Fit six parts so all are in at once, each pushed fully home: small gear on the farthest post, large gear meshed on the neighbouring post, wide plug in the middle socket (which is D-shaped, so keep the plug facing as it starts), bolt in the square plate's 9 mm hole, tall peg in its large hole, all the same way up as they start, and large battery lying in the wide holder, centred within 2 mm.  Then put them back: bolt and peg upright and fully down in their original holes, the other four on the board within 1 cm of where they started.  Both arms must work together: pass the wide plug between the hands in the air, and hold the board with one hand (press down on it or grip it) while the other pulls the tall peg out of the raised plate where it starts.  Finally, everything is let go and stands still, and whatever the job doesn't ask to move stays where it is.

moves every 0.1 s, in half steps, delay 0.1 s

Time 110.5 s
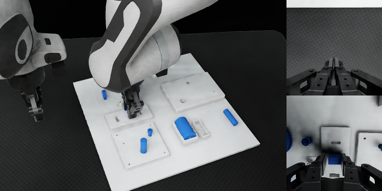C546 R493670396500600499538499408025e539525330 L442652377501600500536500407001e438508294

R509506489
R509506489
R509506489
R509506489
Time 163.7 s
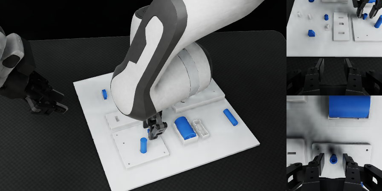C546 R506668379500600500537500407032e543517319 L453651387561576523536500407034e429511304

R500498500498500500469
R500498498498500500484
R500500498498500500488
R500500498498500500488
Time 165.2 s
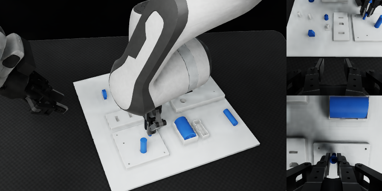C546 R506666380501600499538499407012e544516318 L453651387561576523536500407034e429511304

R514468521498500500490
R529478544
R541488565494500502490
R548494580492500501490
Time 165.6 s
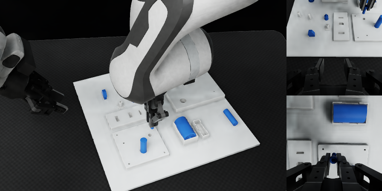C546 R508661383502600499537498407012e546515316 L453651387561576523536500407034e429511304

R550502586490500501490
R546510590490500501490
R540518589490500501490
R535524591488498501490
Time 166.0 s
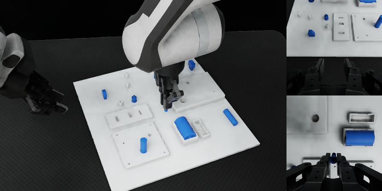C546 R516658394502600495537495407012e548516319 L453651387561576523536500407034e429511304

R535524591488498501490
R535524593488498501490
R535522591490500501490
R536522589490500501490
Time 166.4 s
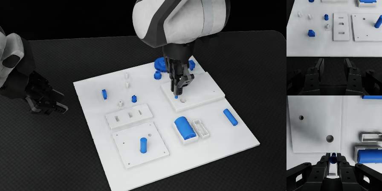C546 R523658406504599490537490408012e549520327 L453651387561576523537500407034e429511304

R530520582490500501490
R524520576492500501490
R512520555494498502490
R509520547
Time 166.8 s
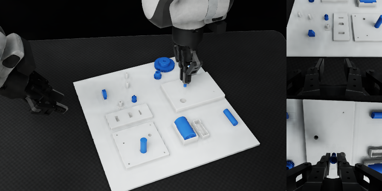C546 R529658416504599487537486408012e550524333 L453651387561576524536500407034e429511304

R509520541496498502490
R506518533
R508518533496498502490
R508518531
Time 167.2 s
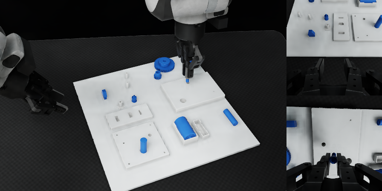C546 R531658421505599485537484408012e551528337 L453651387561576524536500407034e429511304

R508518529
R506522525
R504528522498500504490
R501528518
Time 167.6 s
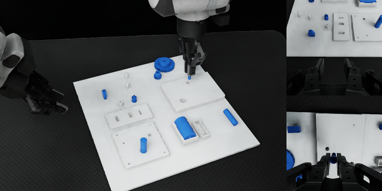C546 R533658424505599484537484408012e551529339 L453651387561576524536500407034e429511304

R499532514
R495534512
R493528510
R493524510
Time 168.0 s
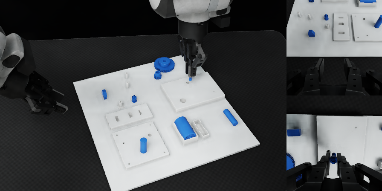C546 R534660425505598483536483408012e551531340 L453651387561576524536500407034e429511304

R493520510
R493516510
R493516510
R495516510
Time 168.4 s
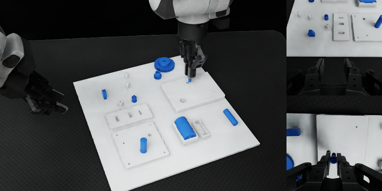C546 R533661425504598483537483409012e551532341 L453651387561576524536500407034e429511304

R497512510
R499508508
R498504506
hold
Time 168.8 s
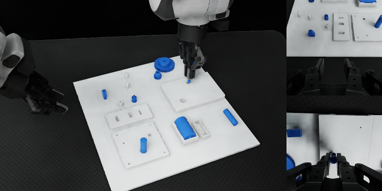C546 R533663426503598483537483409012e551533342 L453651387561576524536500407034e429511304

R498496500
R498496498
R500496498
R502496496
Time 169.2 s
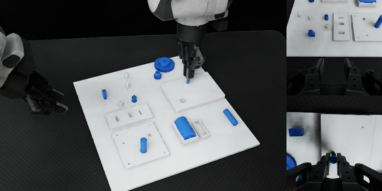C546 R533664426503599483537483409012e550533342 L453651387561576524536500407034e429511304

R502496496
R502496496
R500496496
R500496496
R500500496
R498502496
R498506496
R500508496
R498508496
R498510496
R498510496
R498510496
R498510498
R498510500
R498510504
R498510506
R498510506
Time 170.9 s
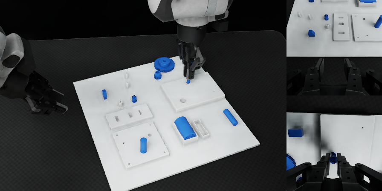C546 R533664426503599483537483409012e550533343 L453651387561576524536500407034e429511304

R498510506
R498510506
R498508506
R498508506
R498508506
R498508506
R498506504
